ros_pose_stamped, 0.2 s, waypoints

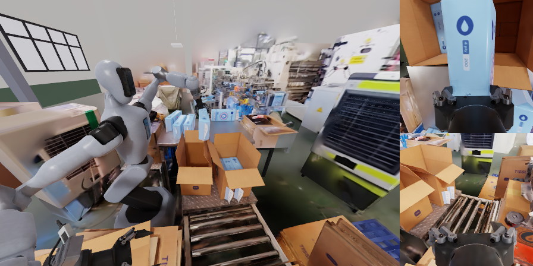R 305 -568 180, 70 39 -60, 50 -87 1, 90. L 505 266 317, 29 22 -93, -96 4 -29, 79. Camera 440 -743 682, 3 88 -47, 100 -3 0
right_pose: {position: {x: 0.3052, y: -0.5682, z: 0.1800}, orientation: {x: -0.863, y: -0.234, z: -0.434, w: 0.110}}
right_gripper: {position: 0.0898}
left_pose: {position: {x: 0.5051, y: 0.2657, z: 0.3172}, orientation: {x: -0.694, y: 0.696, z: -0.025, w: 0.182}}
left_gripper: {position: 0.0791}

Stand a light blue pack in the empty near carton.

left_pose: {position: {x: 0.4801, y: 0.2052, z: 0.3223}, orientation: {x: -0.687, y: 0.702, z: -0.029, w: 0.186}}
left_gripper: {position: 0.0405}
